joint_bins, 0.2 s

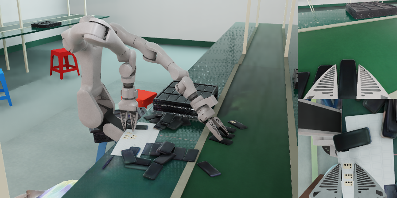R joints 36 -44 -138 -140 80 -57 4, 300 -166 32, 0 0 -100, 100 3 0, 37. L joints 12 1 97 -40 -100 22 23, 790 -77 29, 70 -23 -68, -31 -95 -1, 60. Camera 953 -1671 799, -32 88 -34, 94 34 0

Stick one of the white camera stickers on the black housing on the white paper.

128 128 128 128 128 128 128 80 127 130 127 124 127 128 130 128
